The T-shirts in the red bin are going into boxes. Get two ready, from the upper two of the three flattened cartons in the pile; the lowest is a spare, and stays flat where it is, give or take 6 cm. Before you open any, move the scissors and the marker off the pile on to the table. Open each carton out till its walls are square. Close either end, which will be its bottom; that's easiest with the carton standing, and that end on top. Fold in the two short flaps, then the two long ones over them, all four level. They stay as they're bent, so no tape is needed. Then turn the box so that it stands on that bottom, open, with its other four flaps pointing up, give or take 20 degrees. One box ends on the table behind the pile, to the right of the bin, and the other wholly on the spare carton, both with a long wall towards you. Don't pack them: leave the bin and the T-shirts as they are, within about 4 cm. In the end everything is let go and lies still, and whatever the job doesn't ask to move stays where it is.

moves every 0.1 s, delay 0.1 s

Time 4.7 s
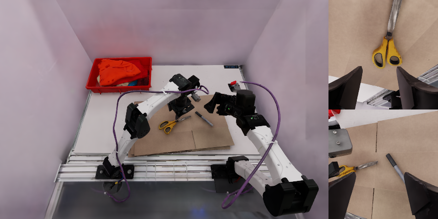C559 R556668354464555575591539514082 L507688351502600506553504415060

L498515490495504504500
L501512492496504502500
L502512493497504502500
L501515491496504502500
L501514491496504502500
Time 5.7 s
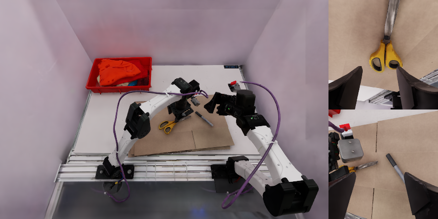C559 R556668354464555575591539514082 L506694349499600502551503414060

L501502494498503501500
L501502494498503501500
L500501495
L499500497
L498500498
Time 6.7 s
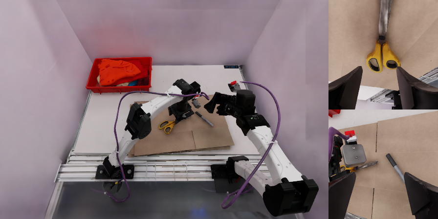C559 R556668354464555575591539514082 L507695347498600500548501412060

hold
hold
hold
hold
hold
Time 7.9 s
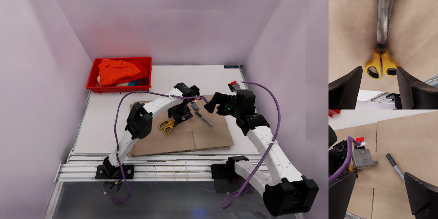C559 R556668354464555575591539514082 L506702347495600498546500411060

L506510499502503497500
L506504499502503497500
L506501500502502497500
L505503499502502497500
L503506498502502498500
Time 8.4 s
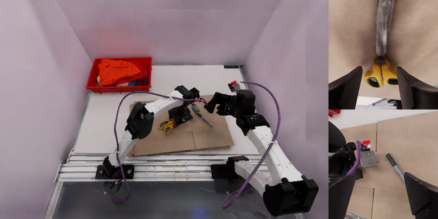C559 R556668354464555575591539514082 L507706347497600499545501411060

L502508497
L503503498
L504500499502501498500
L504499499502501498500
L503499499502501498500
L503499499502501498500
L503499499502501498500
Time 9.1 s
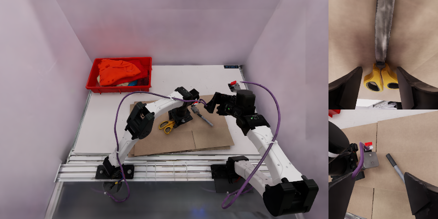C559 R556668354464555575591539514082 L506708347496600499545500411060

L503499499
L503500499
L503500499
L503500499
L503500499
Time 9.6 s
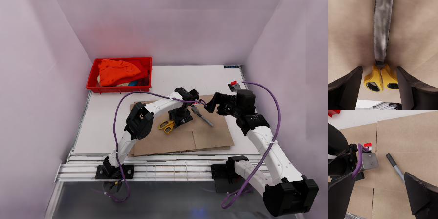C559 R556668354464555575591539514082 L507708347497600500544502410059

L503500499
L503500499
L503500499
L503500499499500499460
L502500499499500499460
L501500501500500499460
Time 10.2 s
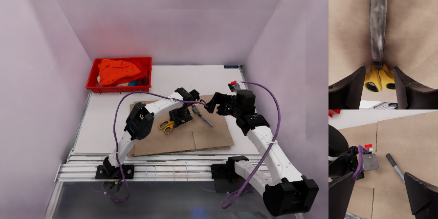C559 R556668354464555575591539514082 L508708346498600500543501410042

L498500503500499500460
L498500503500499500460
L498500503500499500460
L498490503
L499480502
L499462501
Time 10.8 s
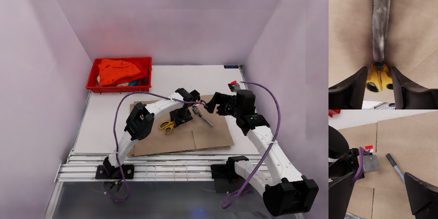C559 R556668354464555575591539514082 L508708346499600500543501410042

L497447500
L491458497498499503490
L485477493496499506490
L481498488493499509490
L482503489494499509490
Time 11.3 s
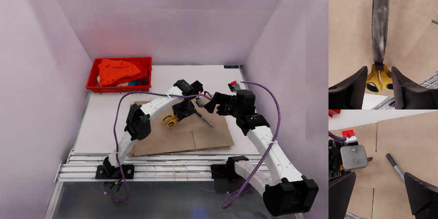C559 R556668354464555575591539514082 L511694348505600504543502410042

L486503493495499508490
L487503495496499507490
L489502496497499506490
L492500498499499504490
L495497500
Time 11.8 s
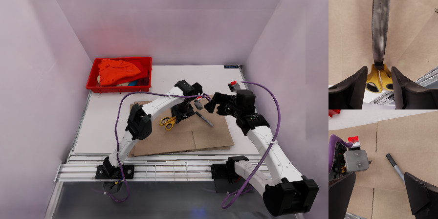C559 R556668354464555575591539514082 L509695346499600499543500410042

L497497502
L499497502
L500497503
L500497502
L500498502
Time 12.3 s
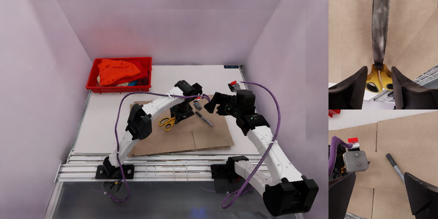C559 R556668354464555575591539514082 L508695346498600499544500410042

L500498501
hold
hold
hold
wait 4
L485498501500497500490
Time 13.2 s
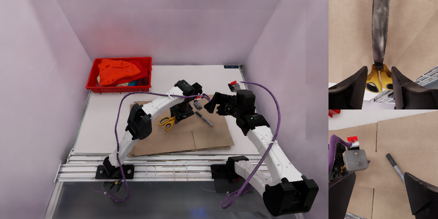C559 R556668354464555575591539514082 L508695346498600500544501410042

L470498502500494500490
L457496504500492499490
L468493508502493497490
L472493510503493496490
L473497508502494497490
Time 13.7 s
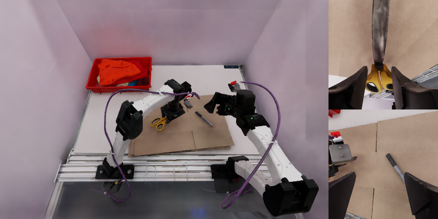C559 R556668354464555575591539514082 L494693348497600499553501415042

L464502504500493499490
L471501504500495499490
L469499507501494498490
L468498507502495498490
L461500505501494499490
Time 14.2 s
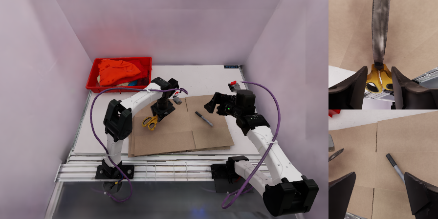C559 R556668354464555575591539514082 L481694348498600499562501421042

L469499505501496499490
L469499506501496499490
L468500506501497499490
L460502504500496500490
L468501504
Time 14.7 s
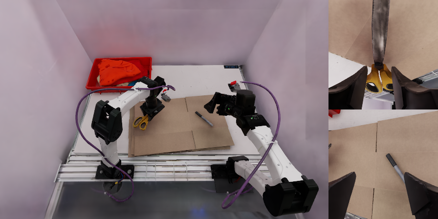C559 R556668354464555575591539514082 L466693350498600499570501429042

L467500505500497499490
L467501505500497499490
L460502504499496500490
L468501504499497500490
L468501505500497499490
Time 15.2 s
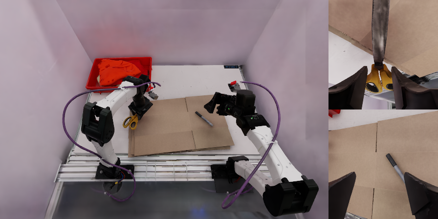C559 R556668354464555575591539514082 L453693351498600500577501436042

L467501504500498499490
L460502503499496499490
L467501503
L467502503499498499490
L468502503499498499490
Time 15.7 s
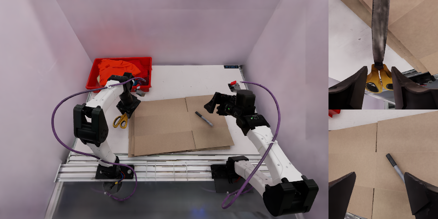C559 R556668354464555575591539514082 L437692353498600500584502446042

L461502503499497499490
L468501503
L468501503499498499490
L468501504499498499490
L462501505499497499490
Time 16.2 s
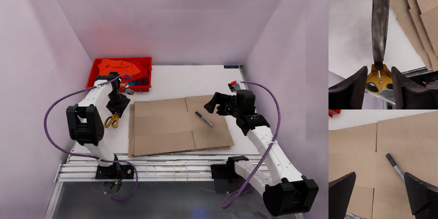C559 R556668354464555575591539514082 L424693354498600500588501453042

L467501505499497499490
L467500507499497499490
L467501509499498499490
L461503510498497499490
L467506507497497499490
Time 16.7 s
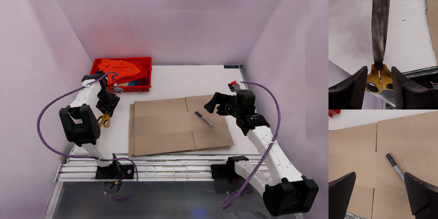C559 R556668354464555575591539514082 L409691356498600503593503463042

L467508505496497498490
L467507505496498498490
L460506507496497498490
L468507506496498498490
L471517504496498498490
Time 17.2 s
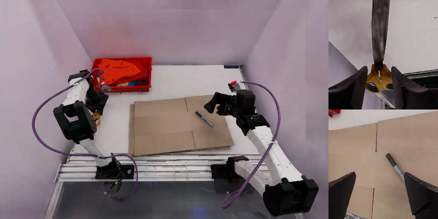C559 R556668354464555575591539514082 L395691357497600503596503472042

L475527503496499497490
L478528505496500497490
L483535506497500498490
L491536507
L498536508500503499490
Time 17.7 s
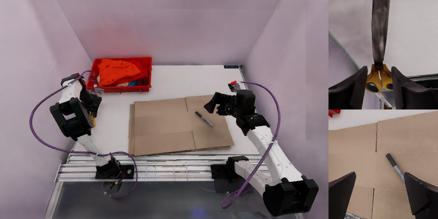C559 R556668354464555575591539514082 L386697356498600499598502478042

L501534505499504498490
L501532505498504498490
L501530506498504498490
L502528505498504498490
L503526502497503498490
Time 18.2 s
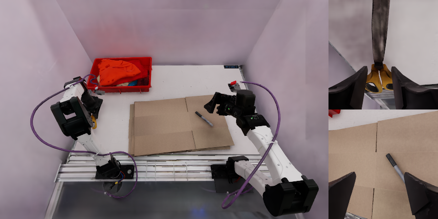C559 R556668354464555575591539514082 L385704358497600501597503478042

L503525501497503497490
L503524502497503497490
L503525501497503497490
L504525501496504497490
L505523500496504497517
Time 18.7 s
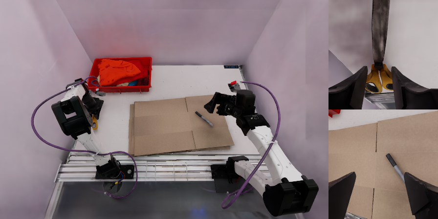C559 R556668354464555575591539514082 L385708358497600502597503478042

L504519500497504497517
L504517500497503497517
L504515499497503497500
L505515500497503497500
L505515500497503497500
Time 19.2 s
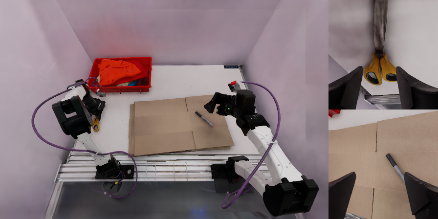C559 R556668354464555575591539514082 L385709358497600502597503478058

L504514499497503497500
L504510499497502498500
L503505500
L502500501
L502498501
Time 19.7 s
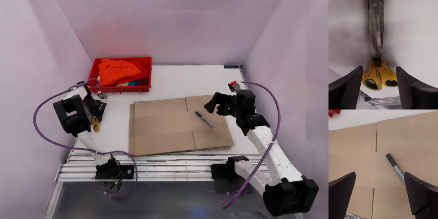C559 R556668354464555575591539514082 L385713358499600498597500476058

L501498501
L501498501
L501498501
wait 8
R499503502496498496481 L499484501
R498507503492495491481 L499469501
